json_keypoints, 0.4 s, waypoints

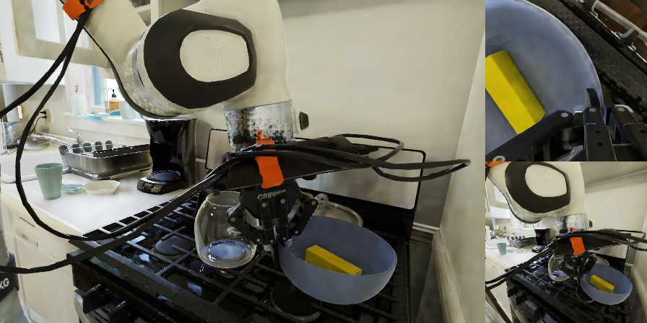R 249 -339 176, 11 -16 -98, -59 78 -20, 6. Camera -78 -452 390, 85 47 -22, 49 -87 4
{"arm": {"points": [234.8, -319.3, 293.2, 256.1, -348.6, 178.1, 241.0, -328.5, 173.0]}}

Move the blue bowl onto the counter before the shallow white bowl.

{"arm": {"points": [237.7, -295.4, 358.6, 258.2, -322.4, 243.0, 246.3, -306.4, 238.9]}}
